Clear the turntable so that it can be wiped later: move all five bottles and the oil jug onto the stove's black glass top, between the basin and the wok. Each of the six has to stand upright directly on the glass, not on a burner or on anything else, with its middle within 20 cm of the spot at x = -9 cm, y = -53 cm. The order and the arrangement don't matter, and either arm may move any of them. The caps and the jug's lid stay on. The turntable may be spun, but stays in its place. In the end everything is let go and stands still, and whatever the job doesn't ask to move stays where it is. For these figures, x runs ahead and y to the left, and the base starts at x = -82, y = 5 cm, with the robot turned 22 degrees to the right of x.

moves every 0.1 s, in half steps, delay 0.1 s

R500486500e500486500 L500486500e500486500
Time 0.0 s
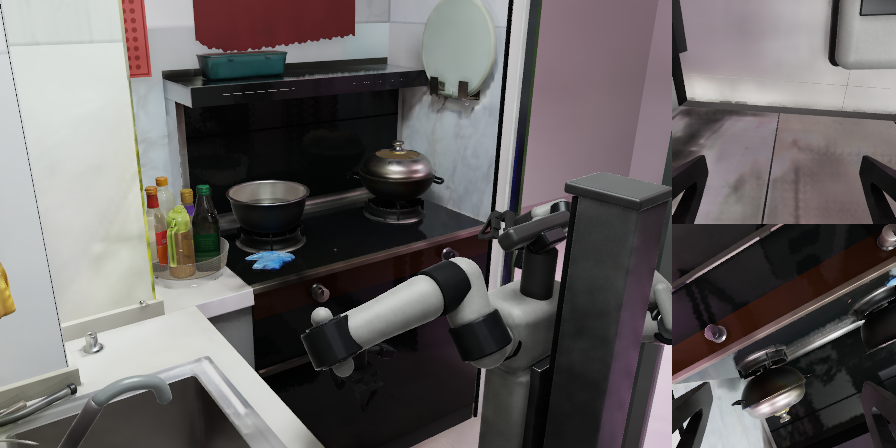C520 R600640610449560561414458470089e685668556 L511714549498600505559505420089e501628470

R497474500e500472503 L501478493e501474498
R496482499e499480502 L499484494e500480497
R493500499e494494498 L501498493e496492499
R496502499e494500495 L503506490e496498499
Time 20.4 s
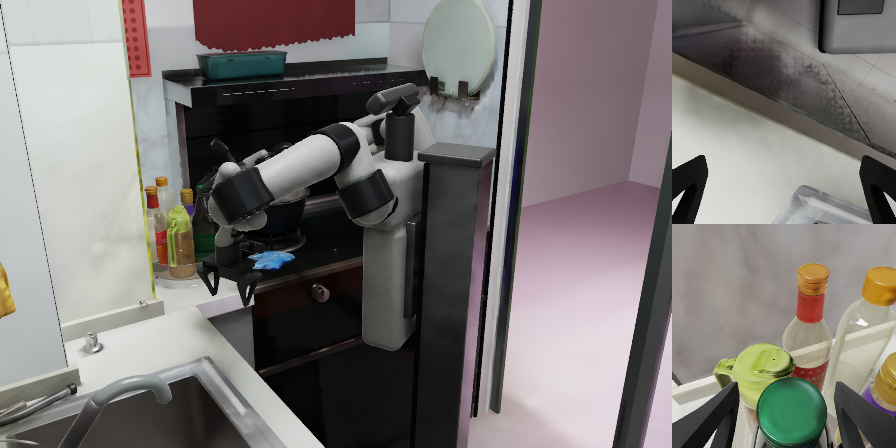C520 R409617640409534477476501597050e536580662 L442657562497600503586504450089e464571486

R499498498500498500460
R498498496500498500467
R499498498500500500467
R499498498500500500467
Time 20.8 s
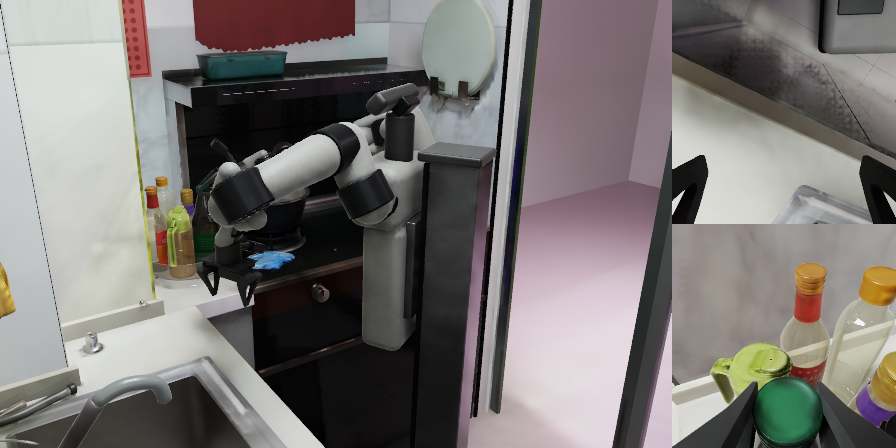C520 R409617640409534478477501597034e536580661 L442657562497600503586504450089e464571486

R498480496
R498462496
R497428499
R494392501
R492376498501500511490
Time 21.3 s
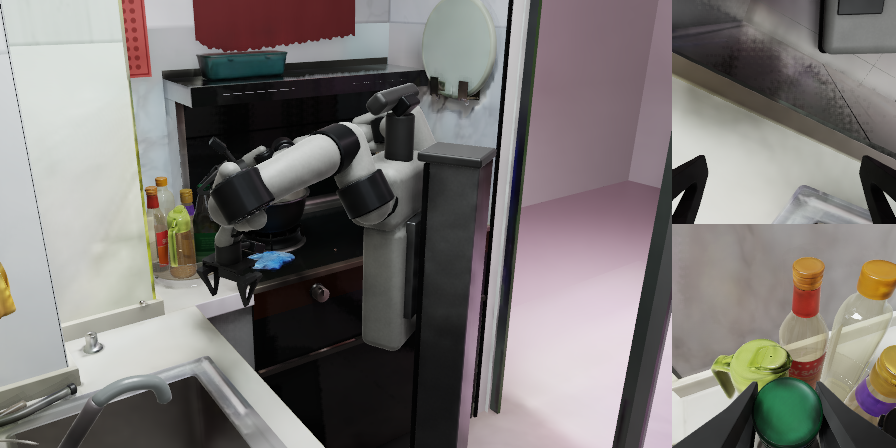C520 R410613641411539478478503597034e536577661 L442657562497600503586504450089e464571486

R492384493502498512490
R494428494502498508490
R497458495501498506490
R496466497501498506490
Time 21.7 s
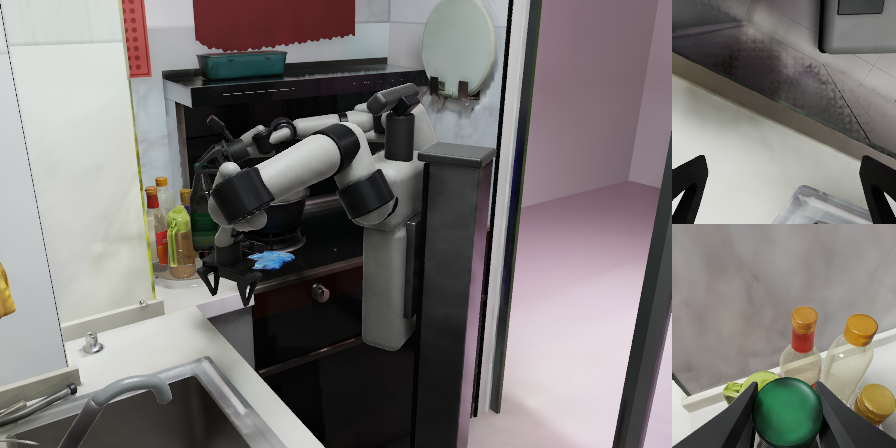C520 R409602640410537478477501597034e537573661 L442657562497600503586504450089e464571486

R496466497501500506490
R497466499501500506490
R496466497499500507490
R496468497501500506490
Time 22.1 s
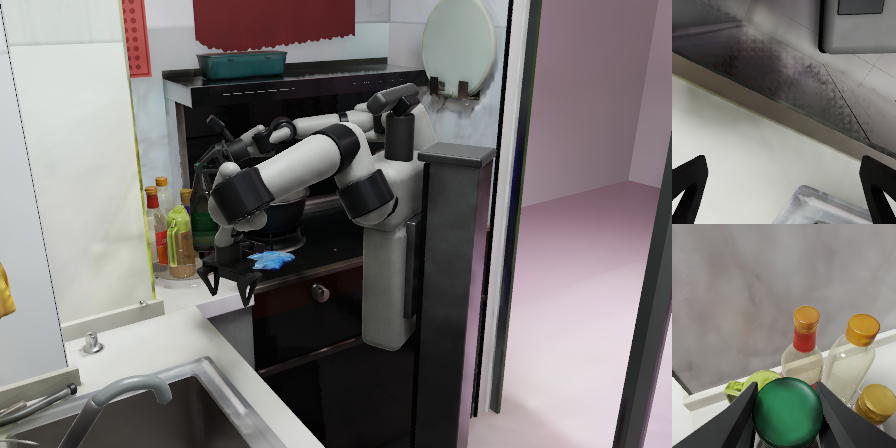C520 R409601640410537478477501597034e537573661 L442657562497600503586504450089e464571486

R496476497
R499484498
R499492498
R500496500
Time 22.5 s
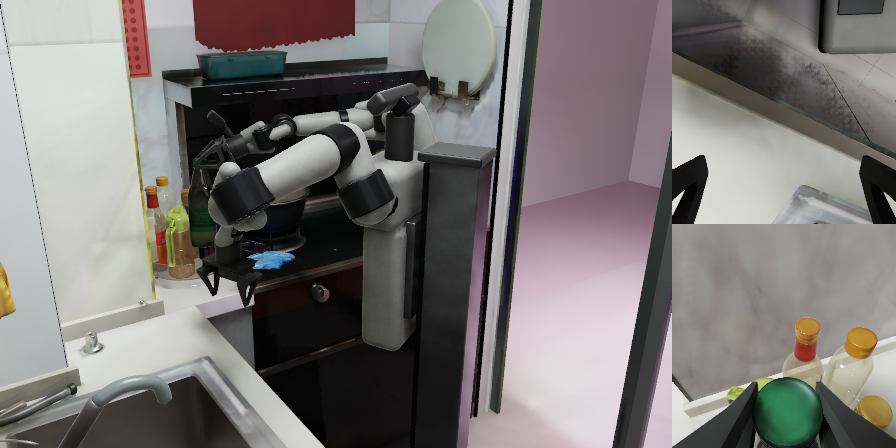C520 R409598640409535478476500597034e537572660 L442657562497600503586504450089e464571486

hold
hold
hold
R513498491
R525498480
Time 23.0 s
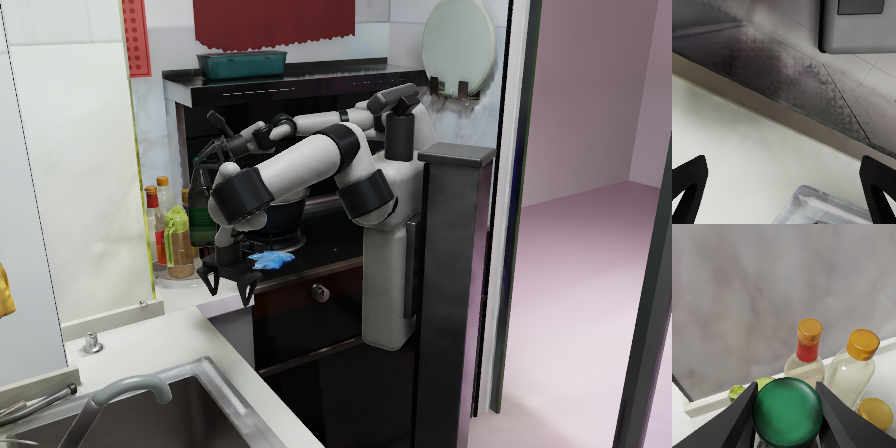C520 R409598639409535478476500597034e538571661 L442657562497600503586504450089e464571486

R545502474
R558502478499502498490
R584502504499510498490
R605500530500514500490
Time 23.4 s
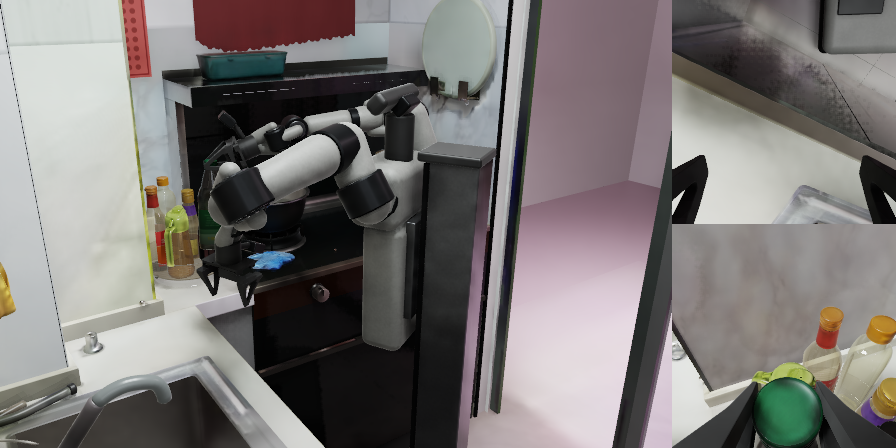C520 R419598634409534478477501597034e546568660 L442657562497600503586504450089e464571486

R616504567502520499490
R616508592503524496490
R618508598501524497490
R621508589500522500490
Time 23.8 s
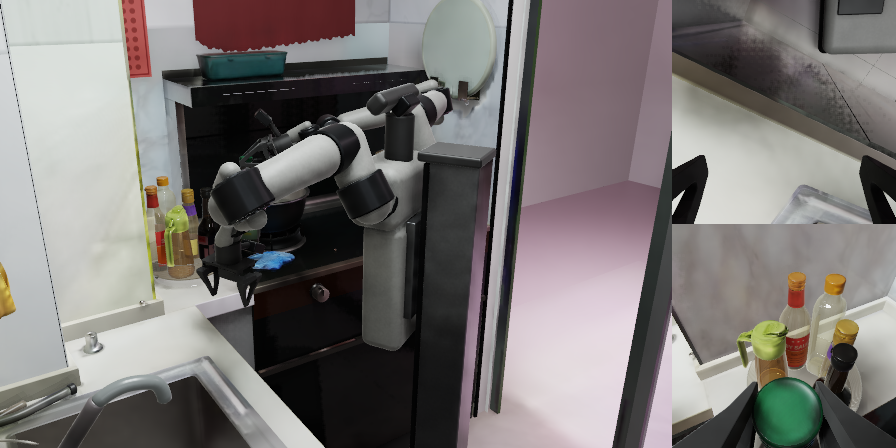C520 R441598645407534490489501599034e568559655 L442657562497600503587504450089e465571486

R622510582501520497490
R623512581503520496490
R621512589502522499490
R616514592502522499490
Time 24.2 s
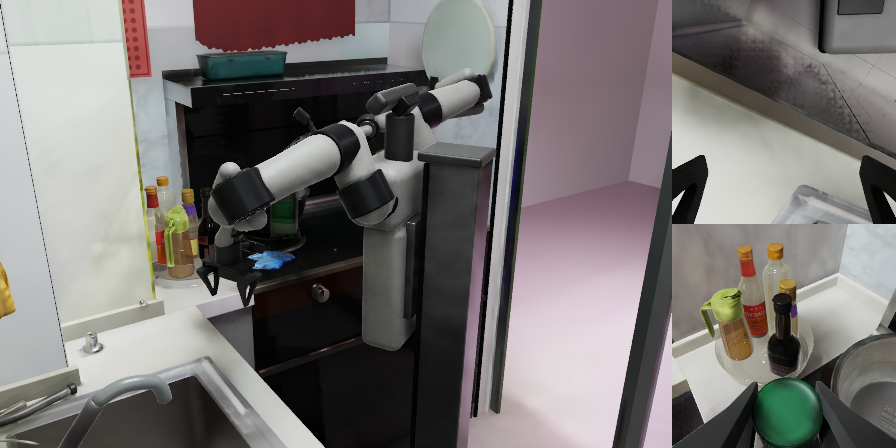C520 R468600663406534504505501600034e589551640 L442657562497600503587504450089e465571486

R603516603501522497490e548498445
R597518616501524497490e531504465
R579514626504522498490
R567510625503518501490
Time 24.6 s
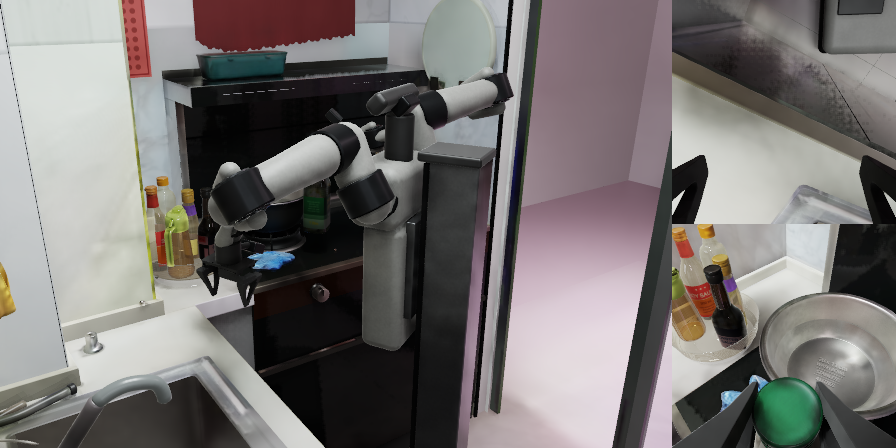C520 R487602686408534519520499598034e596550632 L442657562497600503586504450089e465571486

R559526625497516499490
R554532630496516497490
R545528630496514497490
R542526628497514499490
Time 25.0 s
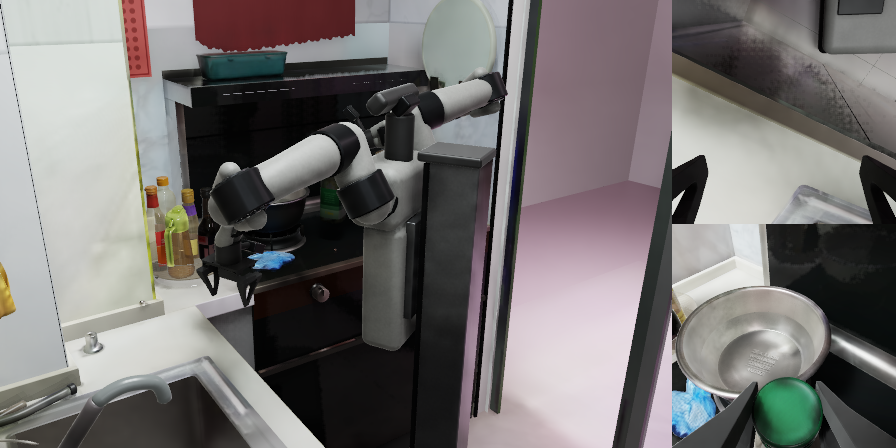C520 R498605712411534529531500595034e592551637 L442657562497600503586504450089e465571486

R540528629497514499490
R539530627496512497490
R529534605496510497490
R521538582497508499490
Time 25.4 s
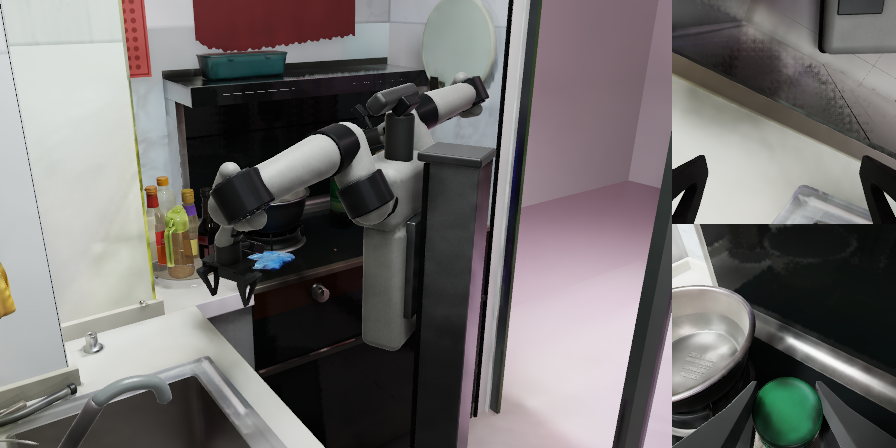C520 R504608735413534536538499592034e584554646 L442657562497600503586504450089e465571486

R514560547
R512578526
R507570508
R510556501
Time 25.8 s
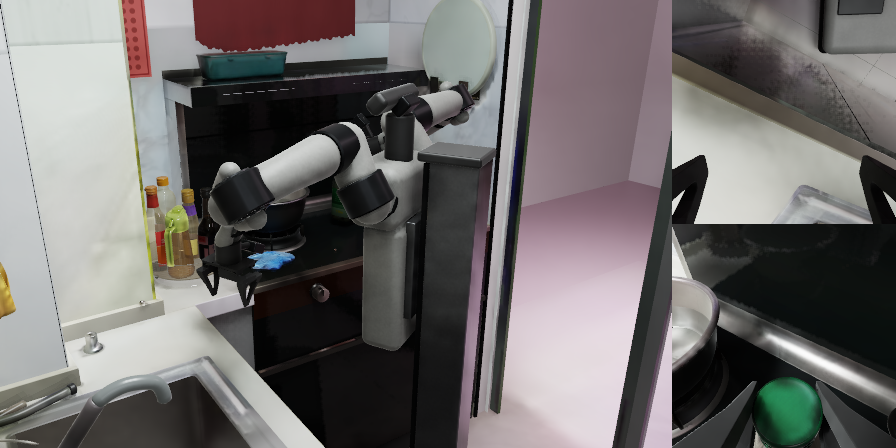C520 R505619744413533537540500592034e578560653 L442657562497600503586504450089e464571486

R512524505
R515514506
R515516503498504496525
R515516503498504496525
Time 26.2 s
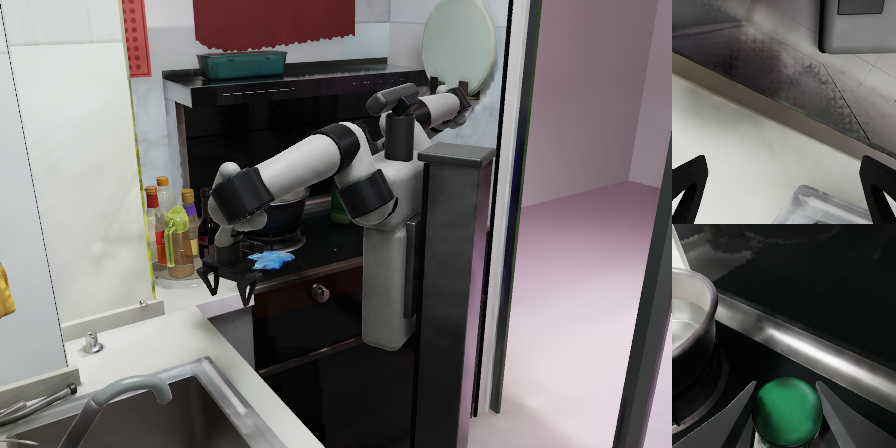C520 R505622744413533537539500592035e576562654 L442657562497600503586504450089e464571486

R514516501495504496522
R518528499493504492500
R515524499494502494500
R511518499
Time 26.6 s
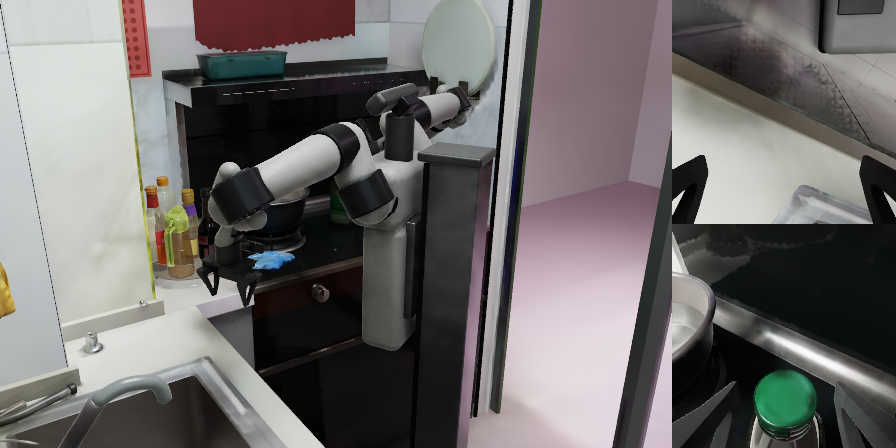C520 R505621744413532538540499592057e576562654 L442657562497600503586504450089e464571486

R506512499
R504508498
R501504497
hold
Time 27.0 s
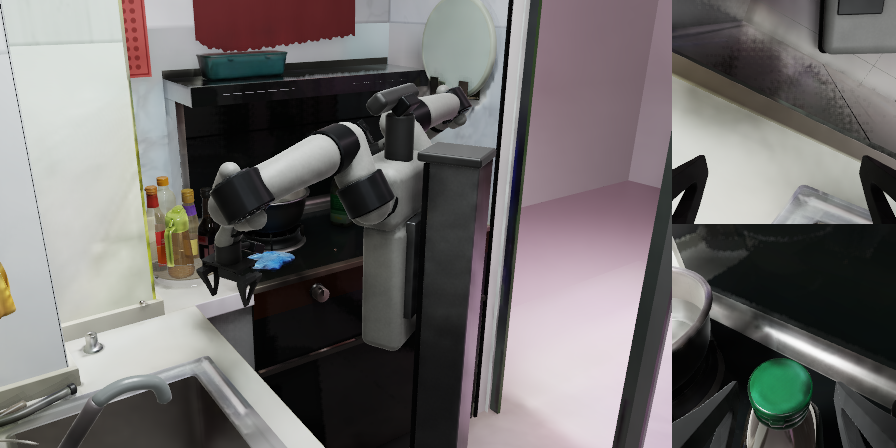C520 R506622744414534538541500591057e577562654 L442657562497600503586504450089e464571486

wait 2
R505472497
R511446494
R506430490504498503500
R494436485504494503500
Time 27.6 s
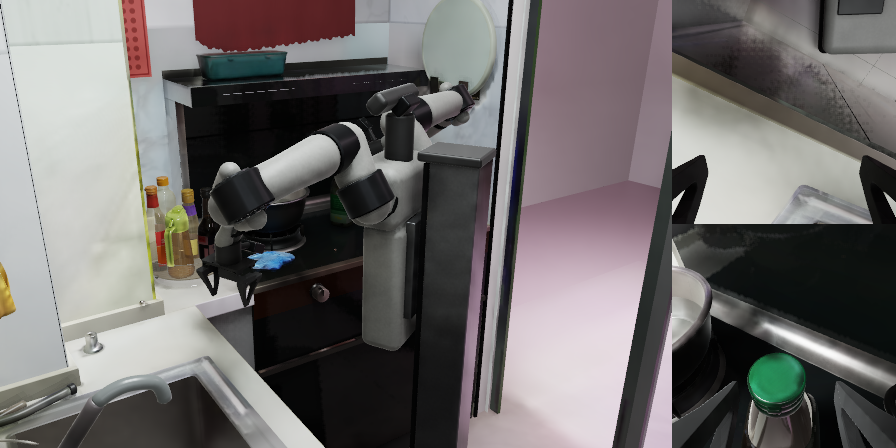C520 R509618744415535539542501591057e578560652 L442657562497600503586504450089e465571486

R474460464501488502500
R460472451503486501500
R440480426503478501500
R429486411501474502500
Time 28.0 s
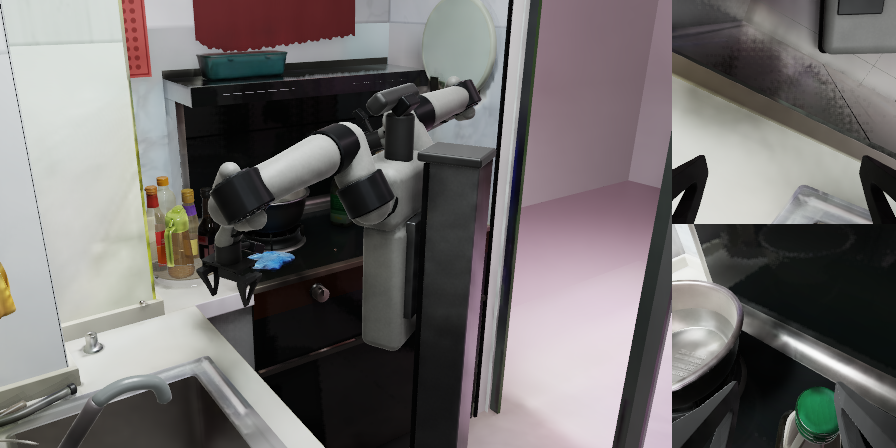C520 R501612734411534530532500595057e582556649 L442657562497600503586504450089e465571486

R419484401501472502500
R415482398501470502500
R417482397501470502500
R416484395503472501500
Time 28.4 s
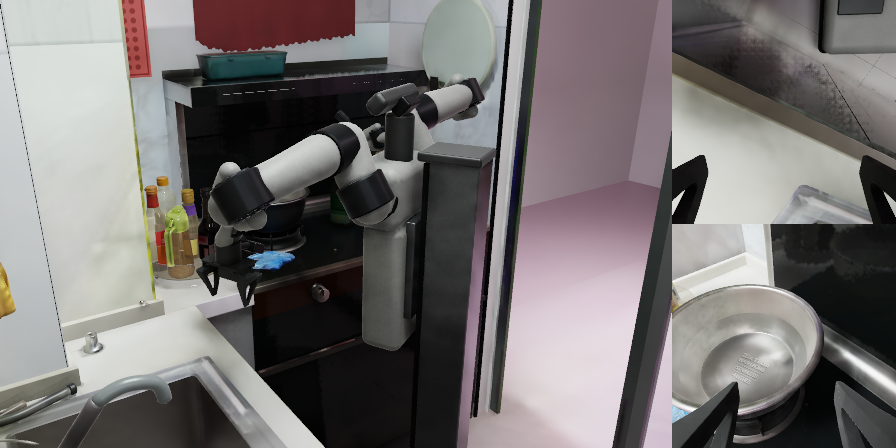C520 R488610716407534513515501599057e583555647 L442657562497600503586504450089e465571486

R412488391501472502500
R409486390501470502500
R409488395501472502500
R409488395501472502500
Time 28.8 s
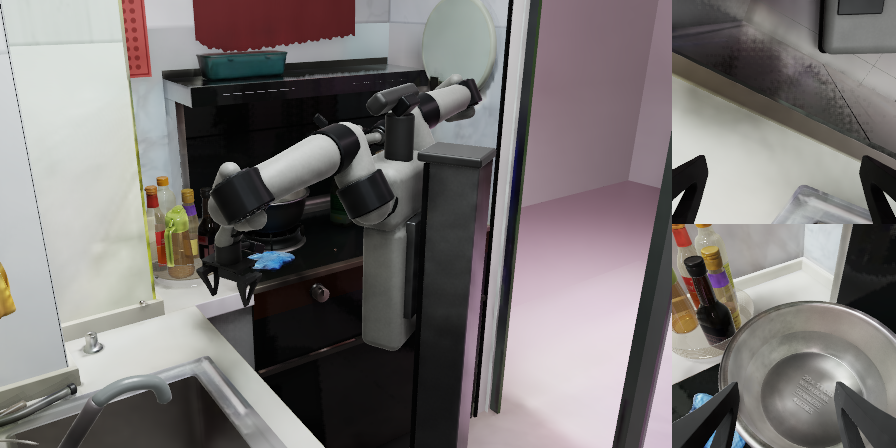C520 R469610692406535493493501600057e580556649 L442657562497600503586504450089e465571486

R398492400501474502500
R393500408501478502500
R385512414501480502500
R382520420501482502500
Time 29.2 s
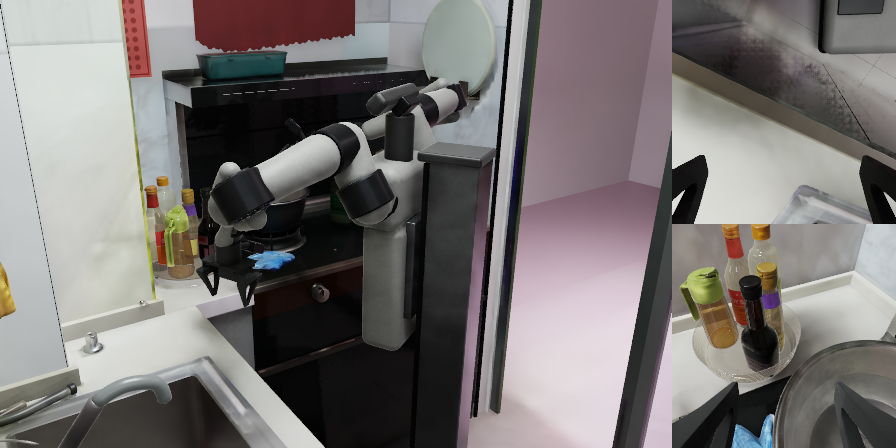C520 R449611674408534479478501598057e569561655 L442657562497600503586504450089e465571486

R385530435501486502500
R391534445500490500500
R413526461500492500500
R435516467499492503500
